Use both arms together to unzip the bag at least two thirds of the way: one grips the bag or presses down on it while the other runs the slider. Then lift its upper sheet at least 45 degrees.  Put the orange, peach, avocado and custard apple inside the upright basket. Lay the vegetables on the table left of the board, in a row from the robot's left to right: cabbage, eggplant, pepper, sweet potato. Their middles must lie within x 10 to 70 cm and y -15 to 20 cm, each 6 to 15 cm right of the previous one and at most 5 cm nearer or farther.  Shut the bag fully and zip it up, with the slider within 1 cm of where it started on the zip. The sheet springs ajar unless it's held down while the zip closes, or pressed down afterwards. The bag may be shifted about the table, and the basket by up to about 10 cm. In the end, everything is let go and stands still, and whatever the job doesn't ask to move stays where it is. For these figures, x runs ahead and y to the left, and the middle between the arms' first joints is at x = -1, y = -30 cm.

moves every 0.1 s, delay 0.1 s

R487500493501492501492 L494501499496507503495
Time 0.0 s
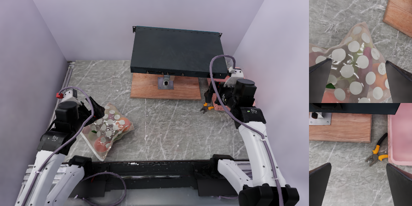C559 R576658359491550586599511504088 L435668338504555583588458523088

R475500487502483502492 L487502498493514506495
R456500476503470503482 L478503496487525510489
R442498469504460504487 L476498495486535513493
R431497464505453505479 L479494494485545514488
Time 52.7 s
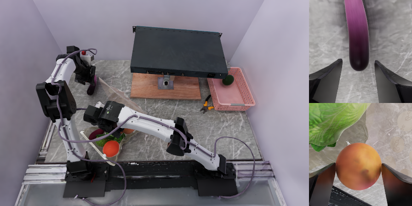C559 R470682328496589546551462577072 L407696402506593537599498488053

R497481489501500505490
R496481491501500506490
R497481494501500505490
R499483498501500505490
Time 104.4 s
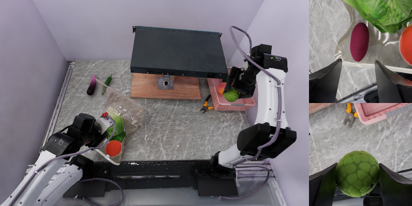C559 R593654356505593536593509464062 L434687318512584552570530435054

R553540550499504493490
R548545553498503493490
R538543547497503494490
R530538540498504495490
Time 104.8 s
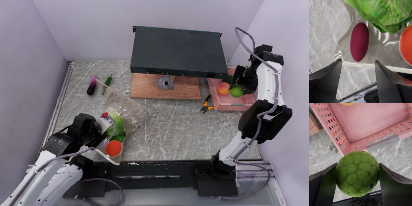C559 R611669372512594531590503457062 L434687318512584552570530435054

R521520524500504496490
R514504512502503497490
R510494504502503497490
R508492502502503498490
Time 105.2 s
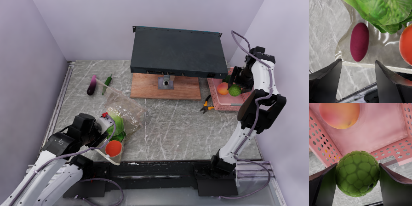C559 R615678380514595528590500456062 L434687318512584552570530435054

R507494500502503498490
R506495499501503499490
R505496499
R504496499
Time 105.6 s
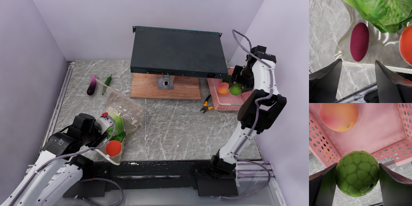C559 R616677381515594529590499456062 L434687318512584552570530435054

R501497499
R499499498
R499500498
R499500498
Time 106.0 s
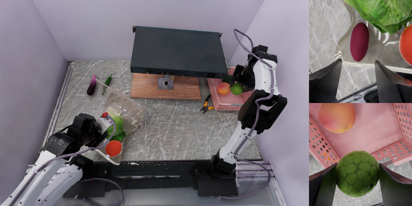C559 R617676381517594530589499454062 L434687318512584552570530435054

R499500498
R499500498
R499500498
R499500498
R499500498
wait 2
R499515499 L498514505
R499529499 L497527510
R499546500 L496538514
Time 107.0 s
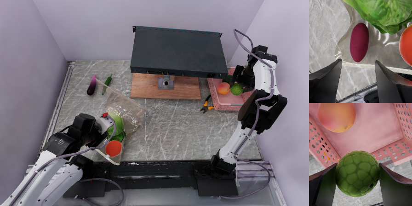C559 R617677380516594529589499454062 L434688318512584552570530435054

R501552504 L498538518
R503550509504499498490 L502529521504503498500
R504548513506499498490 L504522522505504498500
R505540514506499498490 L505509519506504498500
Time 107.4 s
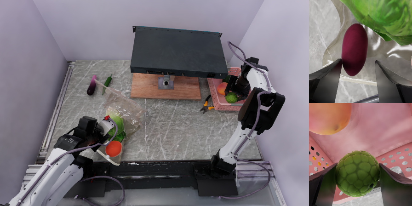C559 R616694377514596524589498454062 L431703320509587548571528436054

R505536513505499498490 L504502514505504498500
R504526511504499499490 L503497509504503498500
R503520508 L502498505502502499500
R502516505501499500517 L502498503502502499460
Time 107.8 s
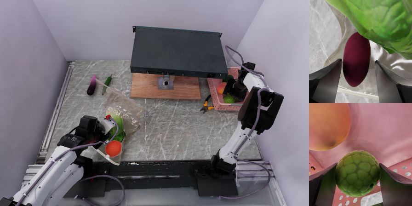C559 R617701379516594529589499454062 L432705323511586550571529436054

R501514503500499500516 L502499503501502499460
R500514501499499500516 L502499502501502499460
R499515500 L501499501501501500462
R499514499 L500499501500501500462
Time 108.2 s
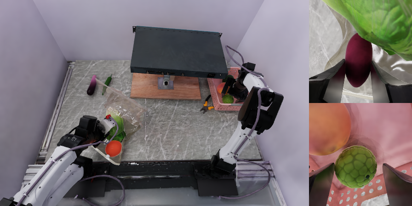C559 R617701380517594531588499453077 L432705324512585551570529435039

R499510500 L500500500500500500462
R499504500
hold
R499498501
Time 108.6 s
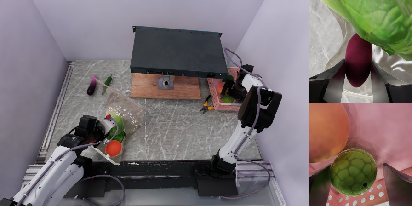C559 R617705380516594529588499453077 L432705324512585551570529435039

R499483500
R499467499
R498448498 L500490496
R499430500 L501480492
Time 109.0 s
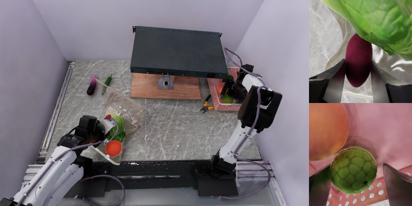C559 R617703379516595528589499453077 L432704324512585551570529435039

R498425499 L501466488
R496427494 L501454486
R495447490 L499451486
R494467488 L497455483497497501490
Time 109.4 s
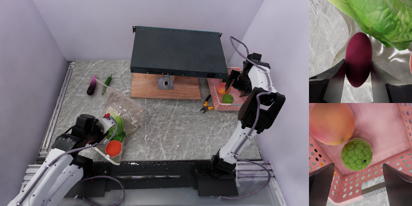C559 R618687382517594530589499453077 L434695323515583554569531434039

R494481489 L495472483495497502490
R495484492 L495486486495497502490
R497483496 L494496488495497502490
R498483498 L495498491497497502490
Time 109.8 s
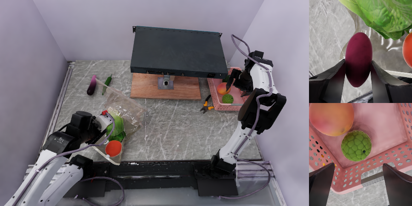C559 R617684380516595527589499453077 L434686320515583554569530434039

R498483499 L496496494498497501490
R499484501503500499500 L497495496
R500489501 L497495498
R500496501 L499495500
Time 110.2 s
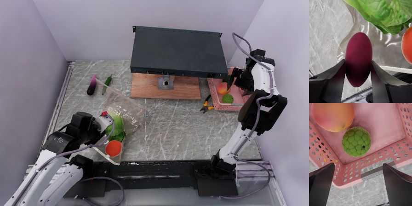C559 R617681379516595528589499453077 L433687319513585552569529434039

R500503501 L499497500
R500505500
R500505500
R500505500
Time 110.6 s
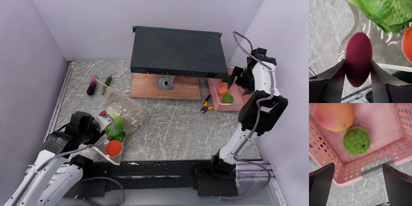C559 R617679379517594530589499453077 L433685318512584552570529435039

R500505501
R500504501
R500504501
R500504501
R500504500
R500504501 L499497504499494496490
R500504500 L498493508498487491490
R500504500 L496488514495476484490
R500502500 L496485518494468478490
R500501500 L499484524492465474490
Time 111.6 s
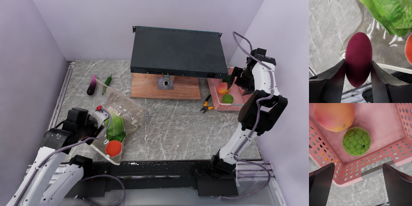C559 R617679379516594529589499453077 L430683321510585551581523446039

L501484528491465472490
L503485538489467470490
L503486546487469468490
L506490558487475468490
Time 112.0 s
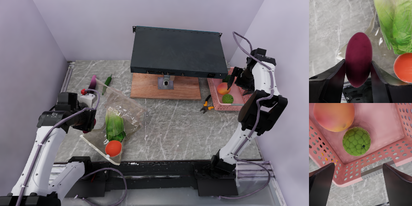C559 R617679379516594529589499453077 L427679328511588545597502474039

L508492565487481469490
L515495574490490471490
L519498579492495474490
L525502581496500478490
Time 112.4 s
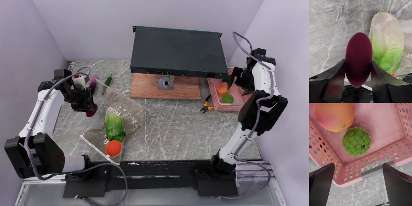C559 R617679379516594529589499453077 L427679350527591532596471501039

L529504580499503481490
L535505582503504486490
L540506584505505489490
L541512585507502491490
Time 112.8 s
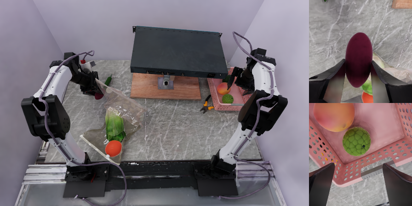C559 R617679379516594529589499453077 L433682377539587529591459501039

L539517583507500493490
L535528574504498494490
L532535567502498494490
L523545545501498495490
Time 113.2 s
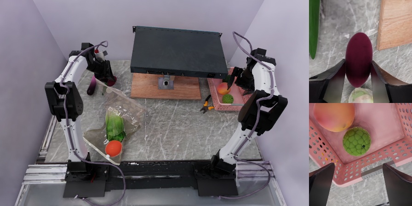C559 R617679379516594529589499453077 L444690403543584534589455497039

L515552526500499496490
L507545509500499497490
L505536505501500497490
L503524503
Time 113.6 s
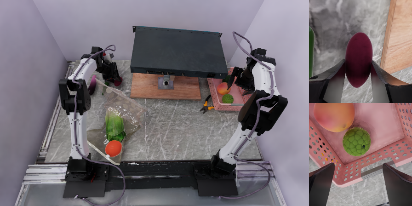C559 R617679379516594529589499453077 L448703412544583533589454498039

L503514502
L503508500501500497517
L504507498500500497517
L504507496499500498516
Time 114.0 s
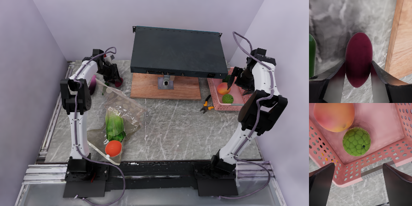C559 R617679379516594529589499453077 L448707413544582535588453497046

L504505496
L503503496
L502501497
L502500497
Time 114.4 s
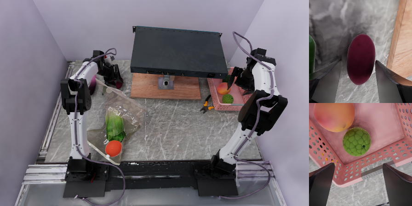C559 R617679379516594529589499453077 L448709413545582535588453498055

L499483495
L497466493
L490448483496494500500
L486430474495488500500
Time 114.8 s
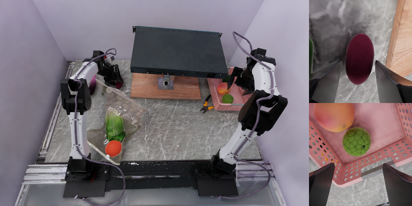C559 R617679379516594529589499453077 L449708412546582534587452499055

L478428461494477501500
L469434449492467502500
L461455438490460504507
L457473439490457505507
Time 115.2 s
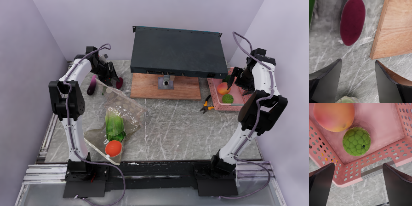C559 R617680379516594529589499453077 L447694402542584534586451514055

L456485439493455506511
L456488441497455508506
L459486438503456510509
L462482438508458512506
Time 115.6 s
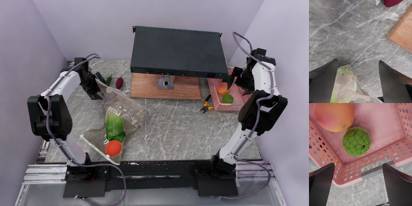C559 R617680379516594529589499453077 L437690378526590535575459552067

L470482438512464514510
L477484440514469516506
L490488443516479518511
L503491443517488519507
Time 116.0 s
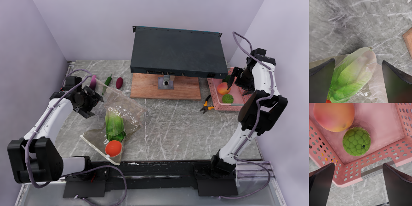C559 R617680379516594529589499453077 L431686351501588548557460572078

L514493449517499519509
L518495454516506520505
L518499463513510521500
L515504469512512522500
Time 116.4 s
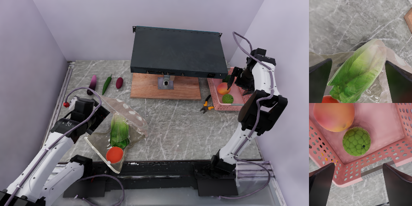C559 R617680379516594529589499453077 L441683335496576565568454558088

L510508479514511524500
L507509486517509525500
L502509495520505524500
L499506504523501521500
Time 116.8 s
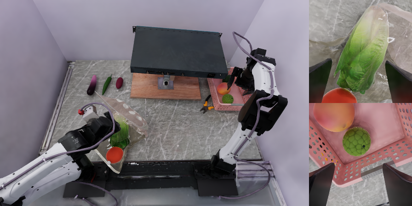C559 R617680379516594529589499453077 L451688325501568574586462534088

L492498511520496514500
L489492514516493509500
L489486515513492504500
L490486512510493503500
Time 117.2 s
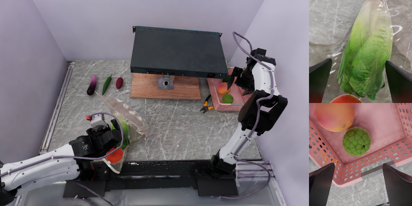C559 R617680379516594529589499453077 L452692324497560580592471525088

L490489509508494503500
L491491507507495503500
L492492506506496503500
L494493505504497503500
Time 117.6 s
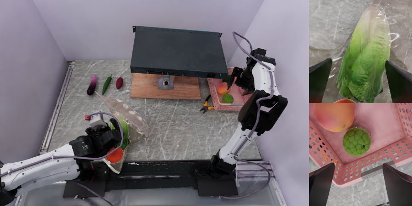C559 R617680379516594529589499453077 L451690326493555583591470527088

L495495503503498502500
L498497502
hold
hold
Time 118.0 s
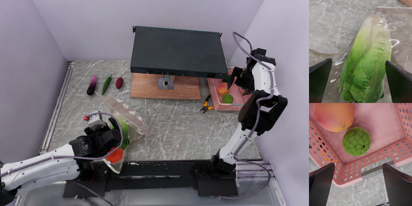C559 R617680379516594529589499453077 L450689327490552585591470529088

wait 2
L510507493497507503500
L518514487496514505500
L525524486494518507500
L526533487494519508500
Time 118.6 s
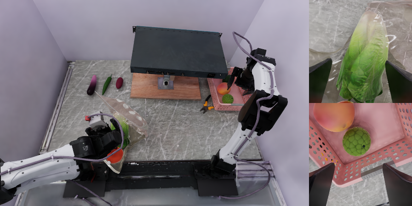C559 R617680379516594529589499453077 L453689326495551586593471523088

L518541498494514507500
L515543506495510504500
L513536512497507500500
L513528514498505499500
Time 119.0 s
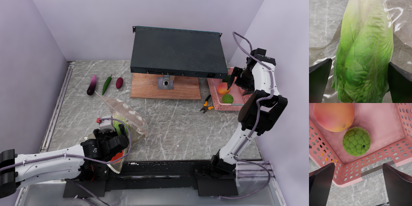C559 R617680379516594529589499453077 L457700325499555584597480514088

L508520507498505500500
L506513502498505501500
L505507499498505500500
L504505499498504499500
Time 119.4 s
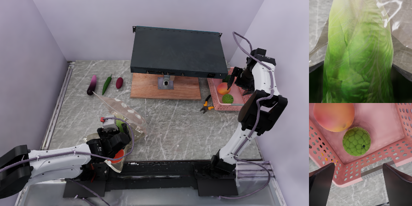C559 R617680379516594529589499453077 L458705328500555584597480513088

L502506498498503500460
L501506498498502500460
L501506497498502500460
L501505497498502500460
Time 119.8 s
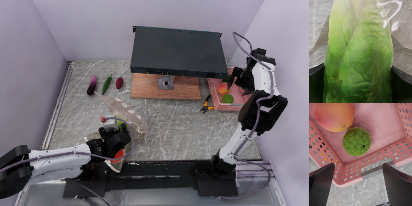C559 R617680379516594529589499453077 L459705328502555584597479511079

L500505497498502500460
L500504497498501500460
L499503505
L499502513
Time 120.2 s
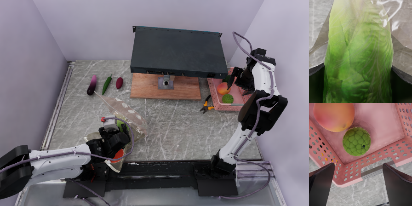C559 R617680379516594529589499453077 L459705329503555584597479510079

L498501520
L498501522498502502490
L498501514498503503490
L499501507498503504490
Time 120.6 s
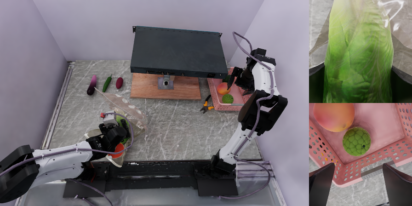C559 R617680379516594529589499453077 L459705334503555583596476512079

L500501501499503504490
L500501500499501503490
hold
hold
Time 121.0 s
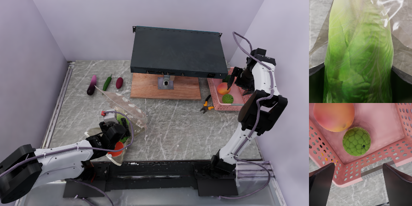C559 R617680379516594529589499453077 L459705336504556583597478510079

hold
hold
hold
hold
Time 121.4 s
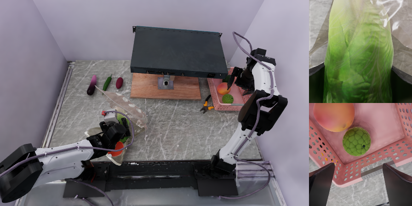C559 R617680379516594529589499453077 L459705336504556583597479510079

hold
hold
L496498495495501505490
L494495492490502509490
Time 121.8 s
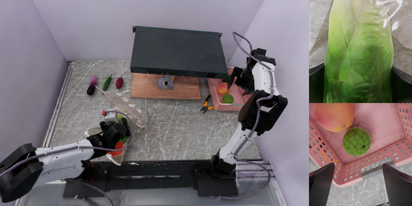C559 R617680379516594529589499453077 L459705336503557582597479510079

L491492489486504513490
L488491487484505515490
L485488488483506515490
L484486489483507515490
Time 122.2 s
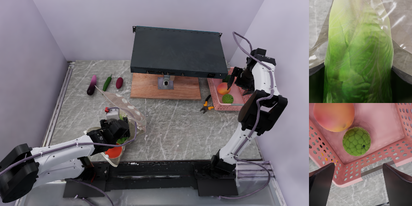C559 R617680379516594529589499453077 L458703333499567574599492508079

L481482488483509514490
L480479486483510513490
L478474482485510510490
L477469480489510507490
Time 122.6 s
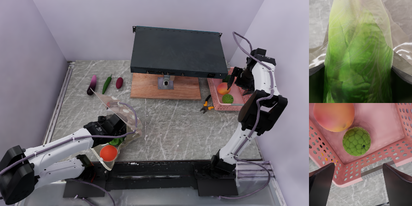C559 R617680379516594529589499453077 L452699329493580560600507502079

L478465479494508502490
L479463479498507500490
L483460483503504497490
L486458486506503495490
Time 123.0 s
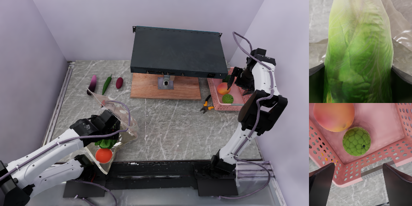C559 R617680379516594529589499453077 L446691323494585553599511494079

L489457490509501492490
L491457493511500491490
L495468498509500493490
L498480502507500496490
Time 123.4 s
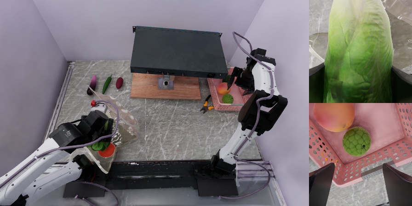C559 R617680379516594529589499453077 L442679317501582557600505492079

L501489505505500497490
L502491507505499498490
L504491509506499497490
L504490510506499497490
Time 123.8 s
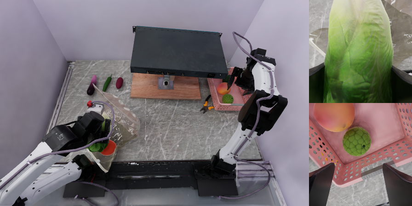C559 R617680379516594529589499453077 L441678316502582558600504491079

L504490510506499496490
L504490510506499497490
L504492509505499497490
L503495506504500498490
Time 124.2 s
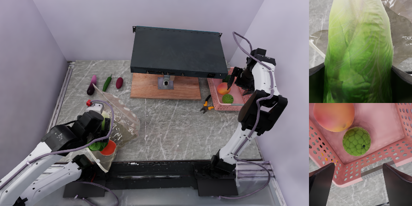C559 R617680379516594529589499453077 L441676317503580559600503492079

L501498504
hold
hold
L498501499
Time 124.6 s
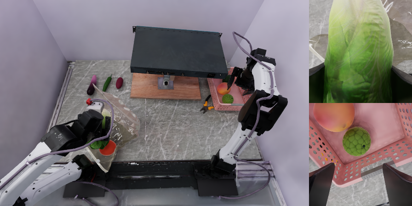C559 R617680379516594529589499453077 L442675318504579562600502491079

L498502499
L499502498
L499502498
L499503498
L499503498
L499503498
L499503498
R489497485497504501500 L490500503497492500490
R478494471494508501500 L480497507496485499490
